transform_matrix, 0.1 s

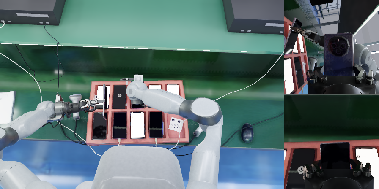R 673 -4 94, 52 4 -86, 6 -100 -1, 78. L 495 151 253, 19 -98 5, -17 2 99, 78. Camera -6 -39 1314, 47 0 -88, 4 -100 1
right matrix: 0.855 0.058 0.516 0.673 0.047 -0.998 0.036 -0.004 0.517 -0.007 -0.856 0.094; gripper: 0.078
left matrix: 0.968 -0.171 0.186 0.495 0.192 0.016 -0.981 0.151 0.164 0.985 0.048 0.253; gripper: 0.078

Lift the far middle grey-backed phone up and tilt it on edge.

right matrix: 0.859 0.060 0.508 0.670 0.048 -0.998 0.037 -0.004 0.509 -0.007 -0.860 0.083; gripper: 0.037
left matrix: 0.968 -0.171 0.185 0.495 0.191 0.017 -0.981 0.151 0.164 0.985 0.049 0.254; gripper: 0.037
